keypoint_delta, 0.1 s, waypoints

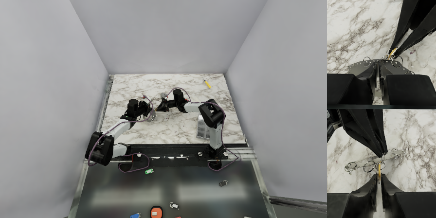R -43 855 487, -97 19 -12, -12 1 99, 5. L -93 834 485, 62 40 68, 74 -2 -67, 2. Camera 952, 0 87 50, 100 0 0

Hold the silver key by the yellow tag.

R519491498499500505500501496 L498503500488508507494507500
